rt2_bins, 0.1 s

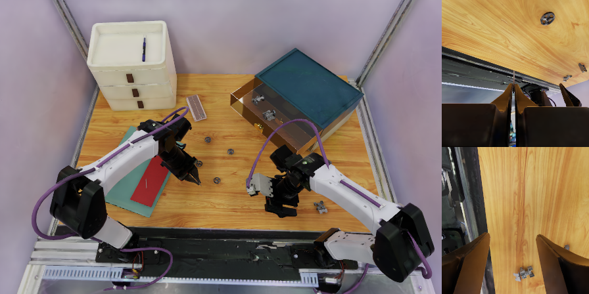R 139 -168 79, -10 34 -93, 99 2 -10, 61. L 201 99 124, -4 -31 -95, 72 -66 19, 0. Camera -164 1 957, 51 2 -86, 3 -100 -1

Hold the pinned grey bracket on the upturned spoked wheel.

0 131 118 128 118 127 133 71 130 125 129 137 129 134 255
